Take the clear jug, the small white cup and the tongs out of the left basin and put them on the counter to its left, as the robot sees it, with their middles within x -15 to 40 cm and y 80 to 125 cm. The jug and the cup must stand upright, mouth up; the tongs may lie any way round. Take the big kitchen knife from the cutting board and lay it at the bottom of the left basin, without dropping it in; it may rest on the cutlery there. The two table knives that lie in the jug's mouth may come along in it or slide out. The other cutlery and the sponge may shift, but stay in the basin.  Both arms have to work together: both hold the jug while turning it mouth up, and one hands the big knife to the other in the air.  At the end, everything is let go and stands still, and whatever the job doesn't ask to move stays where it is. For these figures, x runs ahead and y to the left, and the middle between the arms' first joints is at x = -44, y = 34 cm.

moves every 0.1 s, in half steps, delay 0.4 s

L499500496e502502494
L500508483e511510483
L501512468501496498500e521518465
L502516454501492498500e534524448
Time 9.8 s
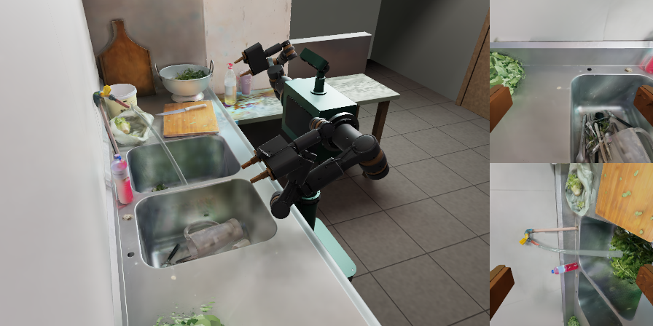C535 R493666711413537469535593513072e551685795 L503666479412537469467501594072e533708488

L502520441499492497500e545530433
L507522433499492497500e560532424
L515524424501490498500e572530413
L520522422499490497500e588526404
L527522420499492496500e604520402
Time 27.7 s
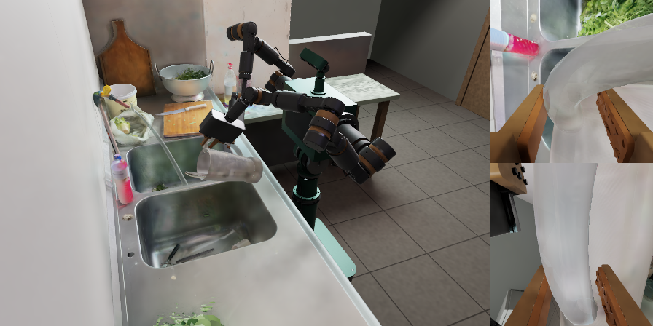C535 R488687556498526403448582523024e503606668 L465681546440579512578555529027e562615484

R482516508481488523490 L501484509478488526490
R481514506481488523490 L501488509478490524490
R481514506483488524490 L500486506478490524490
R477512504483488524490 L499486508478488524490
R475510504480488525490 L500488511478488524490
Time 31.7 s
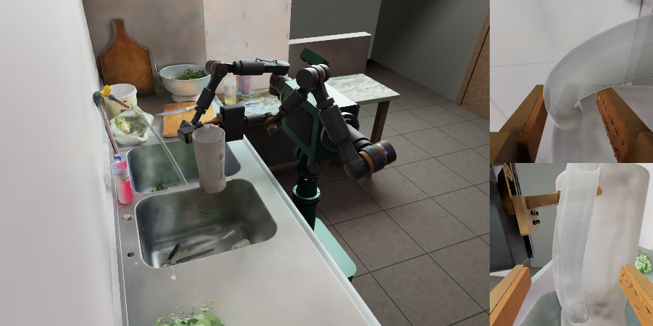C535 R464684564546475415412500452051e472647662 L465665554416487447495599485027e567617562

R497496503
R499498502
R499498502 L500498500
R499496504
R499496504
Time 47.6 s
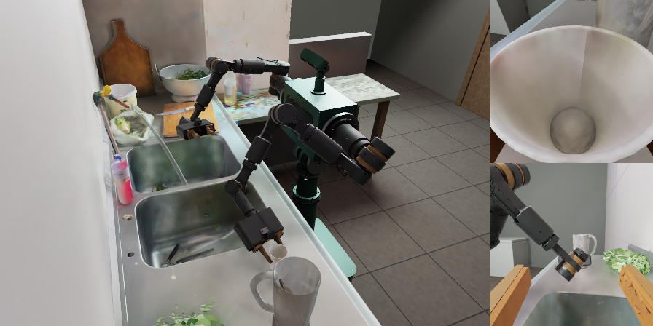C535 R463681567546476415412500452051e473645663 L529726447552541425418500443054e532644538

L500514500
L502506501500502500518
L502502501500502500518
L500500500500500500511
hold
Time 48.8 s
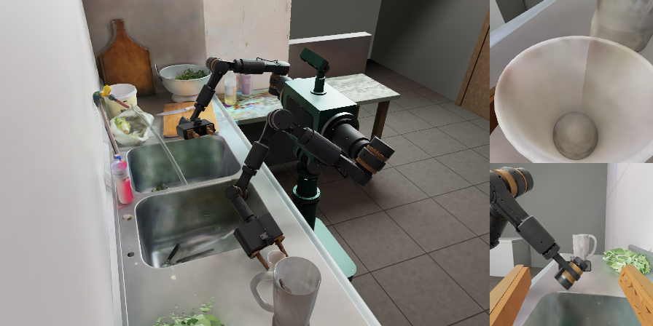C535 R463681567546476415412500452051e473645663 L529732448552541425418501443071e531648538

L489480513e506482494
L488480515
L488480515
L489478513500500500460
L490478516500500500460
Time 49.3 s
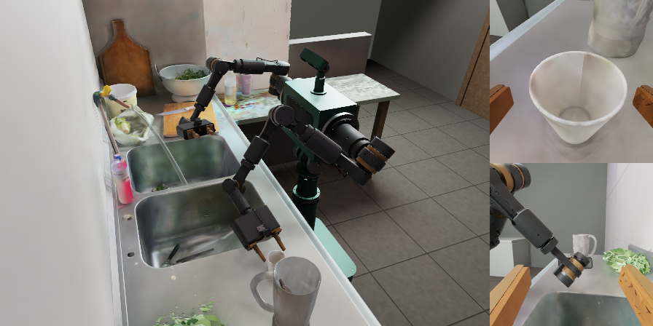C535 R463681567546476415412500452051e473645663 L526727451552540425418501443071e532645539

L488478515500500500464
L489480513500500500475
L493488508502500501487
Le503492492
hold
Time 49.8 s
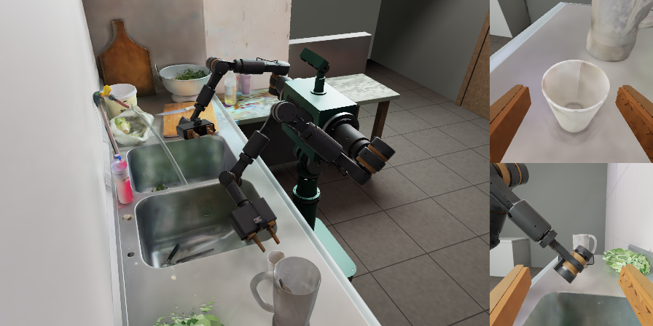C535 R463681567546476415412500452051e473645663 L523721455553540425418501443044e534642540

hold
hold
hold
L492506504501506496500e499502502
L468520518511520487500e498508506
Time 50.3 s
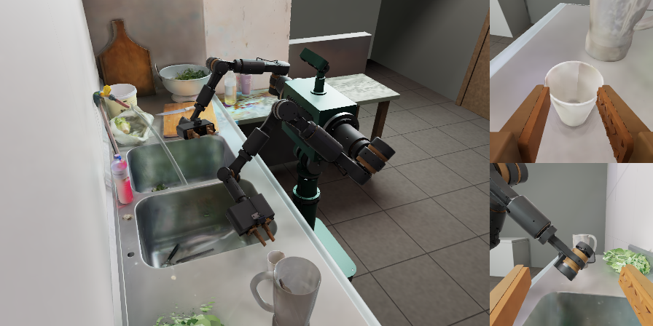C535 R463681567546476415412500452051e473645663 L522719457552541425418501443026e535640540

L440536538522536476500e497512508
L422548557526548469500e496516511
L417556570528554463500e498520512
L418558579526556463500e496520511
L426556580525552466500e497518509
L446542568520540475500e497514508
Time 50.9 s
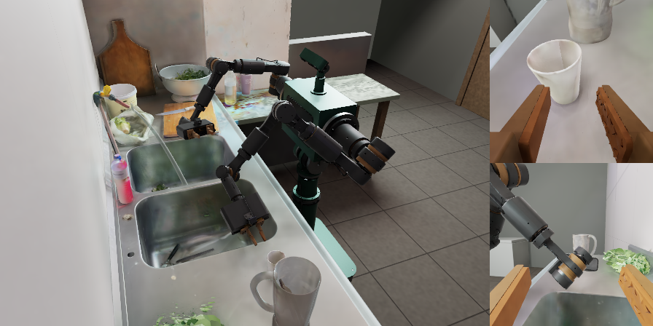C535 R463681567546476415412500452051e473645663 L515722461545542422411514456026e535641540

L470526542510524484500e498510506
L488510517505508493500e499506502
L499502504
hold
hold
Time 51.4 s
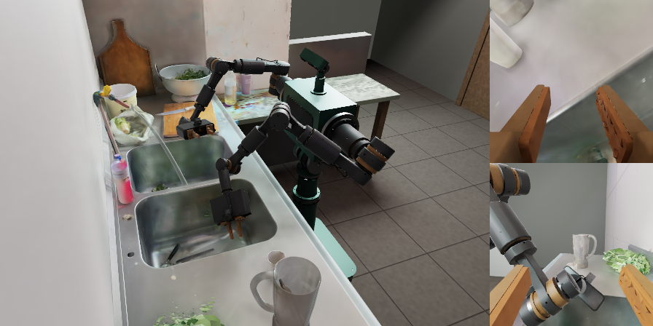C535 R463681567546476415412500452051e473645663 L494736480520551417412547508026e534645543

hold
L493510502501504498500e497506497
L477534504508514490500e490516486
L461566509519526482500e480528467
L446594514527536473500e473540450
L443612517530544470500e471556439
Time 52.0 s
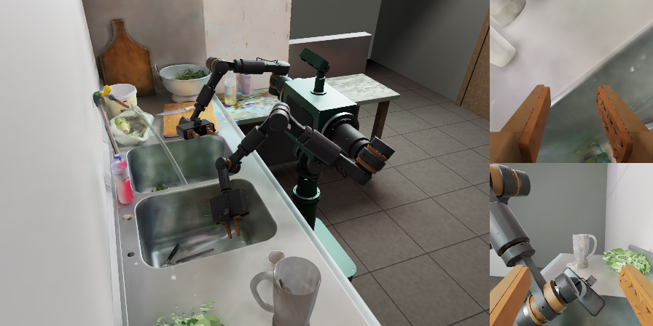C535 R463681567546476415412500452051e473645663 L492738482518553417414550512026e534647543

L443628517532548469500e471568432
L445634516531550469500e475580429
L455638511527550472500e480588427
L468628505524546475500e489586432
L478618501521542478500e497582439
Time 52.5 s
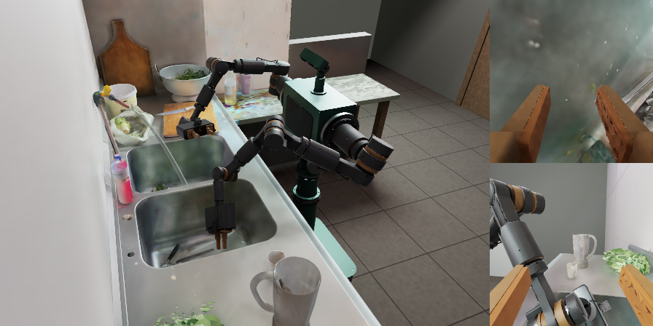C535 R463681567546476415412500452051e473645663 L478760486505567426437560550026e528657532

L488598493516534485500e501570449
L496576492510524489500e504556461
L500544494505514493500e504532478
L503518499503504497500e501512492
hold
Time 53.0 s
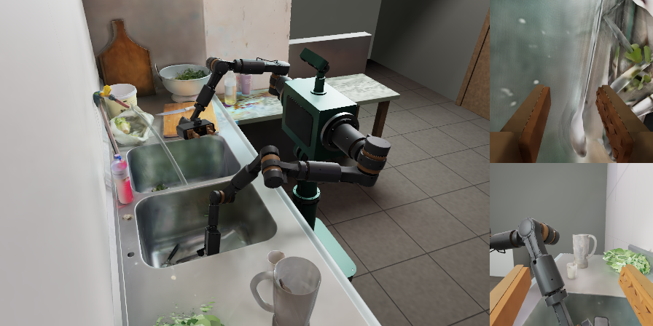C535 R463681567546476415412500452051e473645663 L467792488493582443482555582026e525678515

hold
hold
hold
L498508495
L497518490500502500500
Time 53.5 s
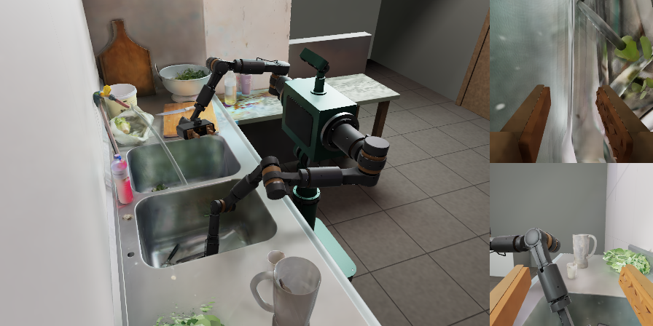C535 R463681567546476415412500452051e473645663 L467800487491585447492552585026e525685510

L500522489
L500522489
L500520489
L501518492500502500500
L499516491
L499514491
L499514491
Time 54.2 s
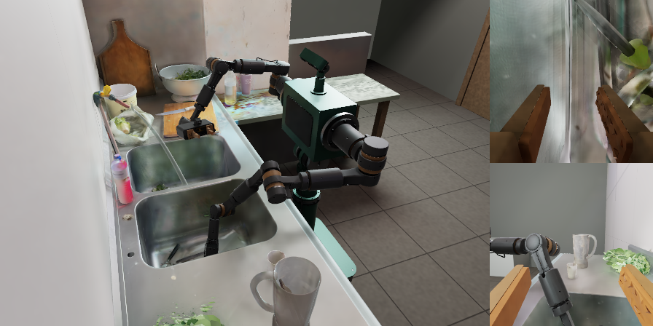C535 R463681567546476415412500452051e473645663 L466805485491585448493552585026e526689510

L501516492
L501514492
L499514491
L499510496500500500473
L502504501500500500473
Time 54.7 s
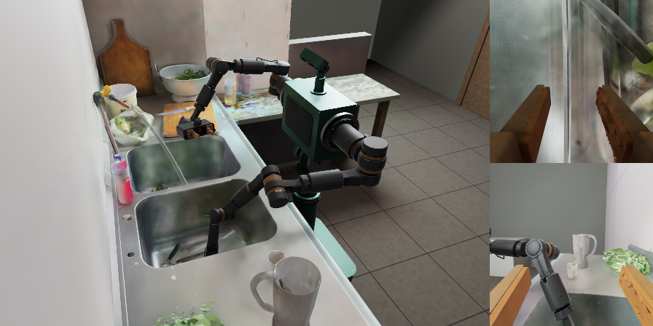C535 R463681567546476415412500452051e473645663 L465809483490585448493552585026e526693509

L500500500500500500483
L498500499500498500494
L500500500
hold
hold
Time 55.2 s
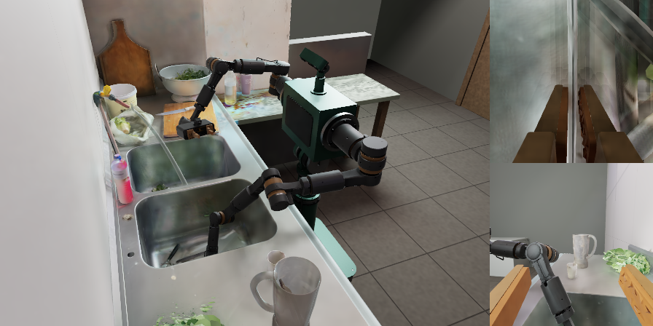C535 R463681567546476415412500452051e473645663 L465811481490585448494552585004e527696509

L500488500
L499476502
L497470503
L497480501
L497480501
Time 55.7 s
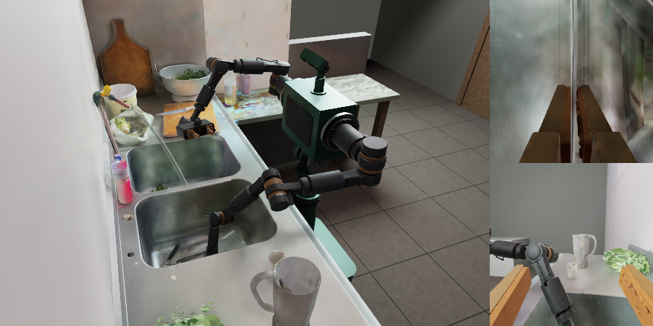C535 R463681567546476415412500452051e473645663 L465811481491585448493552585003e527696509

L499476502
L497472501
L497480501
L497480501
L499474502
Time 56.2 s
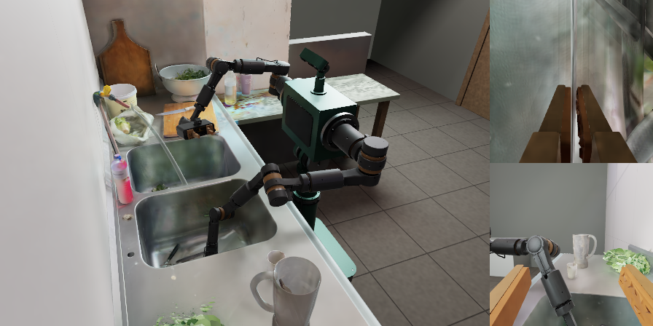C535 R463681567546476415412500452051e473645663 L465806482491585448494552585003e526691508

L497472503
L497482501
L499482502
L499474502
L497470501
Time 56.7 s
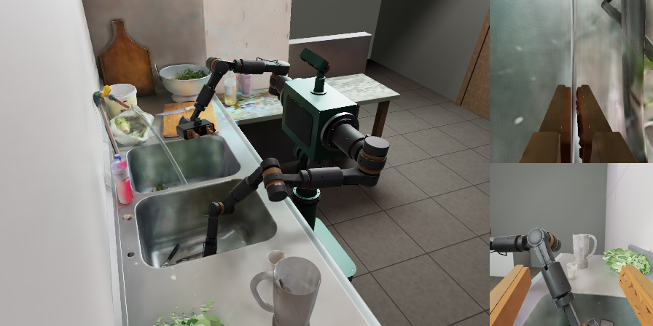C535 R463681567546476415412500452051e473645663 L465799483491585448494552585003e525684508

L497480501
L497492501
hold
hold
hold
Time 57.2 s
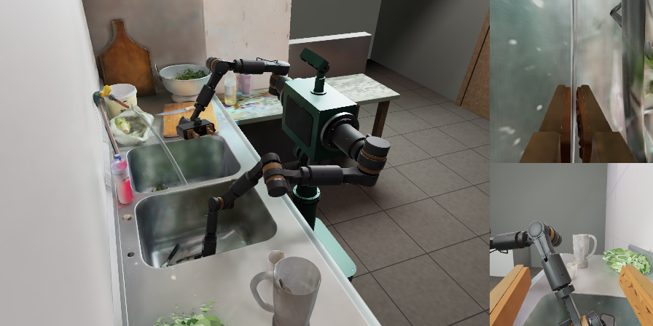C535 R463681567546476415412500452051e473645663 L465793483490585448494552585003e525679507

L494466498e501476492
L482382496502496501497e509422469
L474288501504496501497e525370448
L480236510505500504497e545346440
L492244516507504505497e558356446
L502330513505504504497e544408467
L502428507e520462486
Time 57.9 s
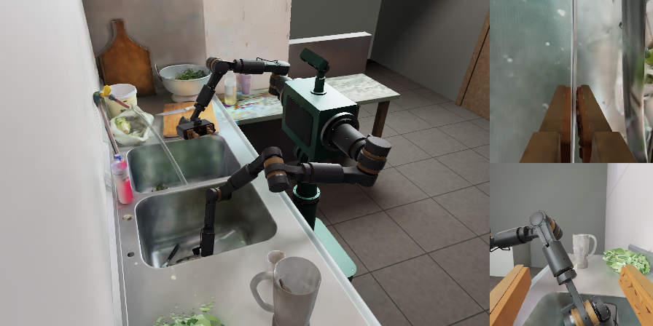C535 R463681567546476415412500452051e473645663 L463775483493585448492551585003e527668503

L501486503
hold
hold
hold
L500498464497500501497e507496486
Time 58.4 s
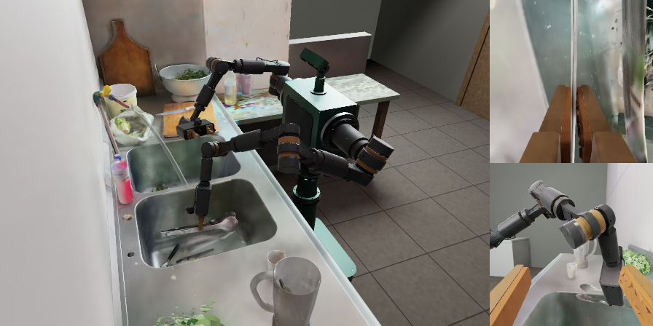C535 R463681567546476415412500452051e473645663 L462732486490587451492548587003e537642492

L508494377495498502497e526484446
L531492292494498500497e549476407
L560498258494496498497e565476392
L575510289e567484403
L560512364e550492433
L530504447e520498473
L505500491
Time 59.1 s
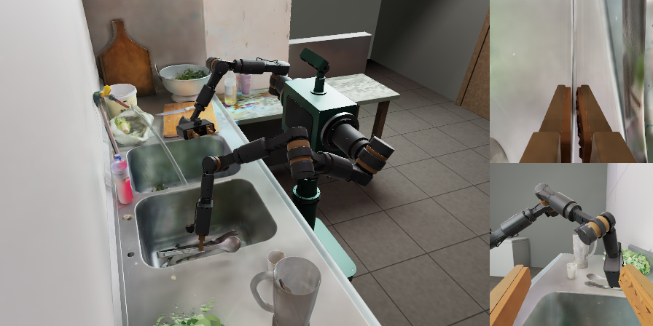C535 R463681567546476415412500452051e473645663 L467731455489585448493551586003e542640481

hold
hold
hold
L500506500501500498497
L500516500
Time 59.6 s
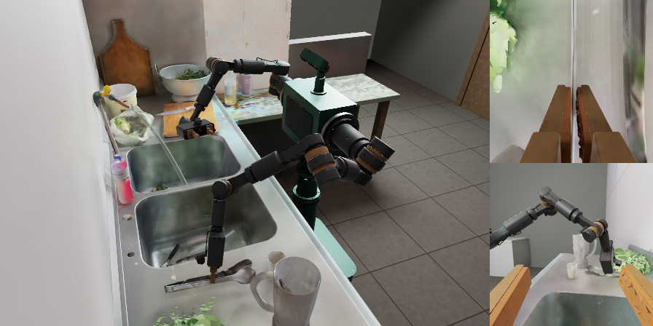C535 R463681567546476415412500452051e473645663 L477733431491585448491552585003e552637468

L500518500
L500518500
L500514500
L502510501
L500506500501500498516
L500502500501500498516
L500500500500500500509
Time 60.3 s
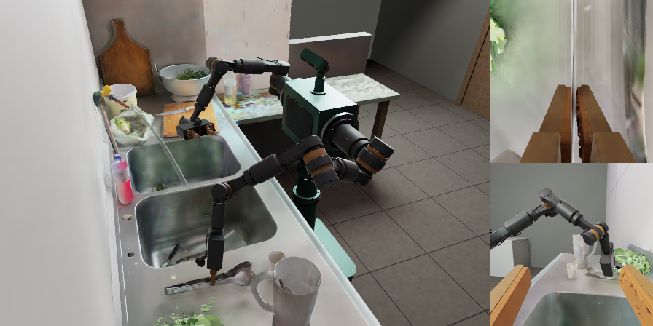C535 R463681567546476415412500452051e473645663 L476737431491585448492551585003e551639468

hold
hold
hold
L502490505
L502480511
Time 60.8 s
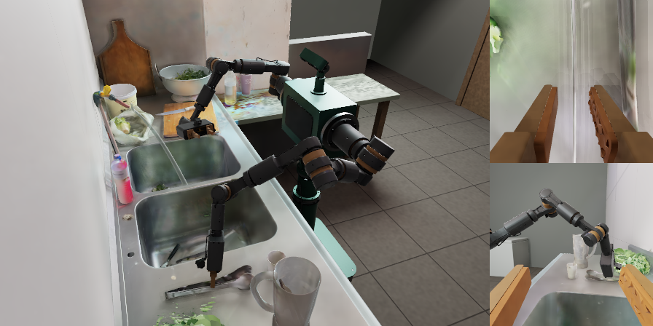C535 R463681567546476415412500452051e473645663 L476738431492585448492552585018e550640468

L501476515
L500482513
L500480511500500500538
L502476513500500500538
L501474515500500500528
L502482511500500500517
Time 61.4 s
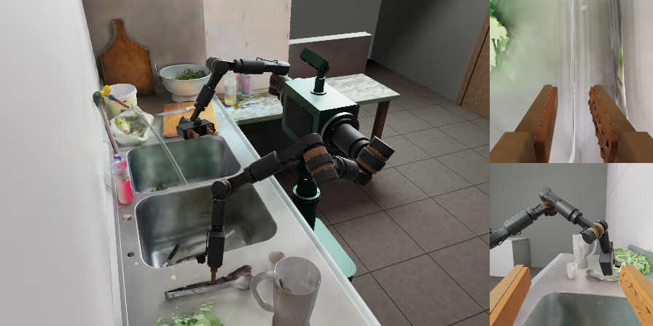C535 R463681567546476415412500452051e473645663 L477734433492585448492552585018e551637469

L501492504500500500506
hold
hold
hold
R497506503502502501500e499498502
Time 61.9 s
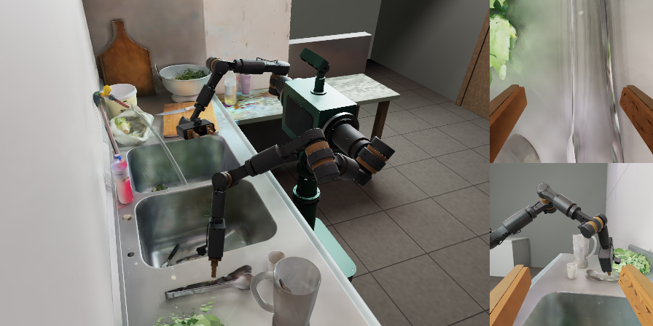C535 R463681567546476415412500452051e473645663 L477729436492585448492551585055e552634470

R481522517510506502500e499492508
R462542535519512505500e500484519
R443560558528518506500e499476527
R422574585534524506500e500470536
R405580615540530506500e501462545
R390584651545538506500e506456553
R384580685547546506500e509454558
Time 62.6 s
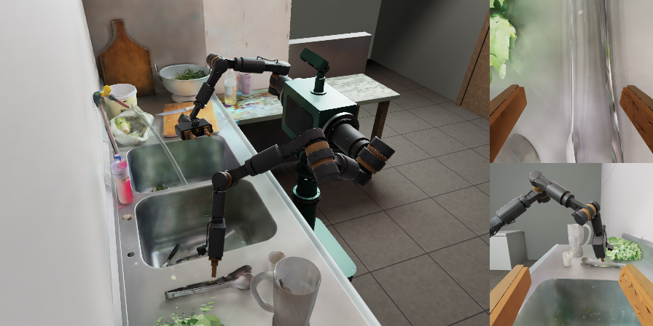C535 R460685571543483412410502456051e473643665 L477729436492585448492551585055e552634470

R386572720547552504500e511450568
R400562751547556500500e514452573
R416550778546562497500e519452577
R445536786540564495500e521456578
R476528794534564493500e524462581
